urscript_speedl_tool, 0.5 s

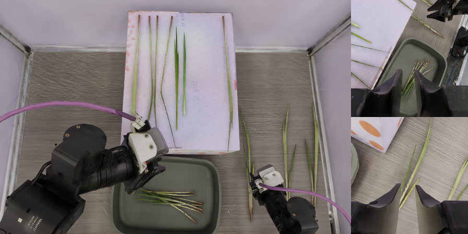R 259 716 -22, -23 56 79, 88 -22 41, 21. L -26 507 8, 81 54 22, 41 -26 -88, 17. Camera 851, 2 98 21, 100 -2 0

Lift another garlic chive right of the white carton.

speedl(in_tool([-0.055, 0.252, 0.044, -0.43, -0.23, 0.70]), a=5) # right
rq_move(190) # right
speedl(in_tool([-0.059, 0.042, -0.061, -0.18, -0.22, 0.45]), a=5) # left
rq_move(205) # left
